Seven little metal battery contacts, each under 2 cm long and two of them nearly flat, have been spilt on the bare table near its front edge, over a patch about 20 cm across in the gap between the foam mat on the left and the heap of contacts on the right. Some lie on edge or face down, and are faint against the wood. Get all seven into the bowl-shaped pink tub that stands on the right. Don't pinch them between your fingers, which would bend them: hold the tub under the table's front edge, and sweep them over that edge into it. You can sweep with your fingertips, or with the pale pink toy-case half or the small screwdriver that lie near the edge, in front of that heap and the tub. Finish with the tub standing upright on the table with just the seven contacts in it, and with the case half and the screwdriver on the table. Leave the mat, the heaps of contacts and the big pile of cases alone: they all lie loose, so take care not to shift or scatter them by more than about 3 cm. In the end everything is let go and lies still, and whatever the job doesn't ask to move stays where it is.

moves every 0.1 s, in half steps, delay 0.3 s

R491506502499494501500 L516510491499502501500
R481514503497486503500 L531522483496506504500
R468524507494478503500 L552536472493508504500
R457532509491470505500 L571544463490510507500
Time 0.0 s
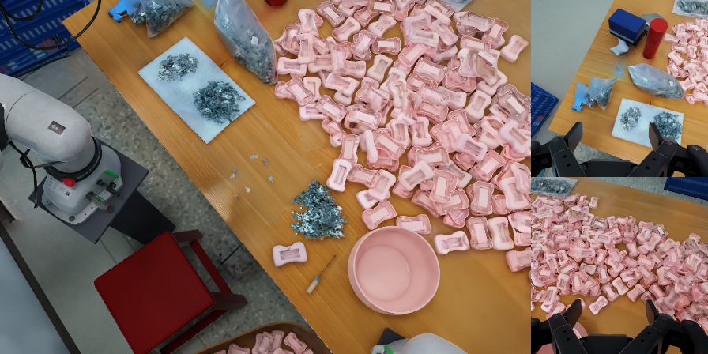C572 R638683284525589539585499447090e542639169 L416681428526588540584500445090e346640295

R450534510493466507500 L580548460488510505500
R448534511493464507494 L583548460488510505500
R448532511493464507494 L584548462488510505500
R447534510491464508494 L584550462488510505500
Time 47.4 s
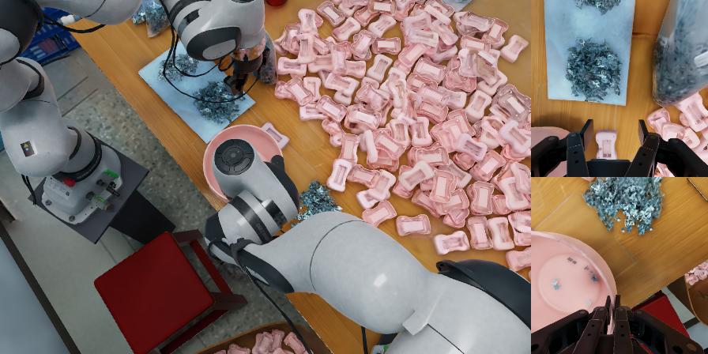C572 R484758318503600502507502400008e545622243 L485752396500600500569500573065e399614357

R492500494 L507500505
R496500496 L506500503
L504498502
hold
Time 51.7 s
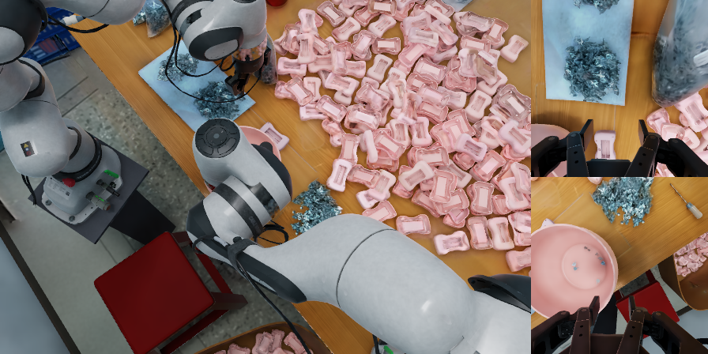C572 R477737317500600500508500400045e552618238 L485753397500600500569500573065e400614357

hold
hold
hold
hold
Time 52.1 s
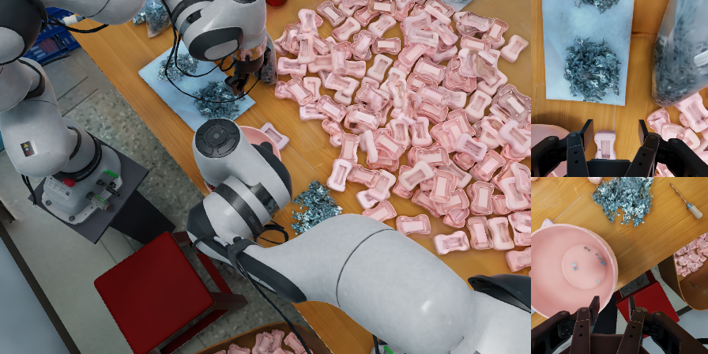C572 R477737317500600500508500400045e552618238 L485753397500600500569500573065e400614357

hold
hold
hold
hold
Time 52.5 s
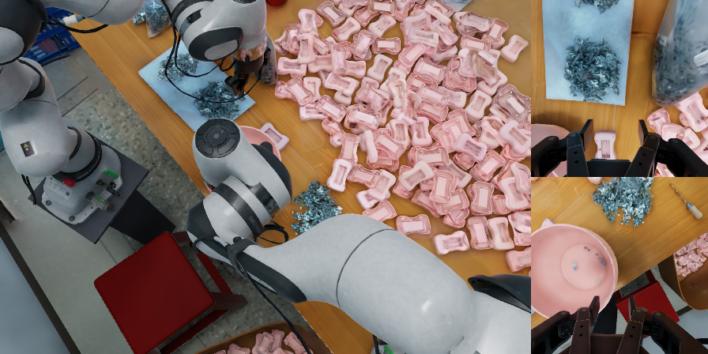C572 R477737317500600500508500400045e552618238 L485753396500600500569500573065e400614357

done
